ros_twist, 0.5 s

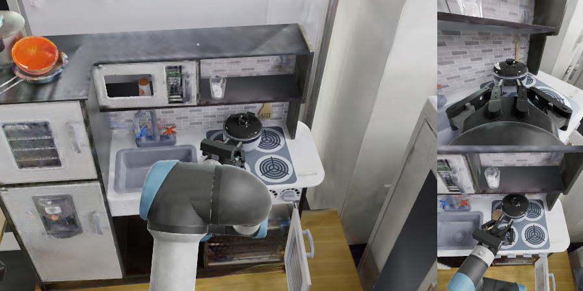R 768 -68 334, 87 -43 -25, -45 -89 0, 30. Camera -264 58 1354, 71 -6 -70, -7 -100 1

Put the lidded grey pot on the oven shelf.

twist: {linear: {x: -0.018, y: -0.002, z: -0.002}, angular: {x: 0.00, y: 0.00, z: -0.04}}
gripper: {position: 0.000}
